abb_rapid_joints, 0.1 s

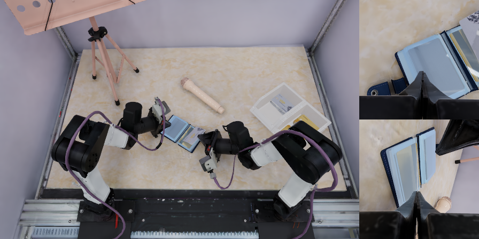R joints 36 97 22 43 -34 -96, 267 -32 43, 24 87 -43, 34 34 88, 0. L joints -19 101 32 38 35 19, 338 96 33, 47 -78 -42, -85 -52 1, 0. Camera -158 15 962, 48 3 -87, 1 -100 -3
T_ROB_R: MoveAbsJ [35.8,96.9,22.1,43.2,-33.5,-96.3], vmax, fine, tool0;
T_ROB_R: g_MoveTo 0.5;
T_ROB_L: MoveAbsJ [-19.5,100.6,32.3,38.1,35.4,18.6], vmax, fine, tool0;
T_ROB_L: g_MoveTo 0.0;

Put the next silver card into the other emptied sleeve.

T_ROB_R: MoveAbsJ [36.3,100.1,25.2,47.6,-37.2,-98.8], vmax, fine, tool0;
T_ROB_R: g_MoveTo 0.0;
T_ROB_L: MoveAbsJ [-19.2,100.8,32.6,37.0,35.1,19.0], vmax, fine, tool0;
